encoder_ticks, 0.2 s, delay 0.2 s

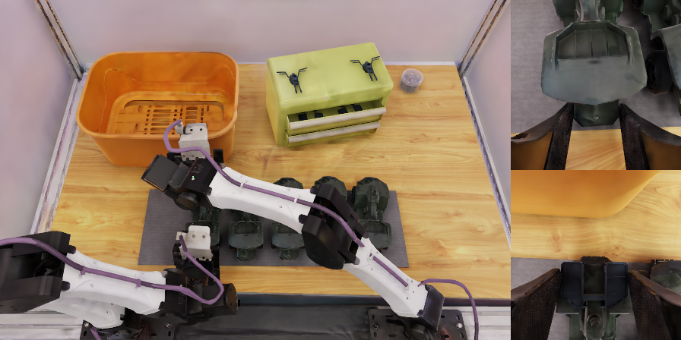R joints 66 141 130 -51 46 52, 318 160 100, 79 1 -62, 3 -100 3, 63. L joints -86 69 18 -23 -66 -72, 150 156 42, 91 -4 -41, -5 -100 -1, 43. Camera -183 21 969, 51 2 -86, 1 -100 -1
2802,3651,3529,1468,2570,2641,63,1069,2836,2249,1789,1302,1225,43

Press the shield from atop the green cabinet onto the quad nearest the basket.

2802,3654,3507,1492,2568,2643,49,1069,2836,2249,1789,1302,1223,29
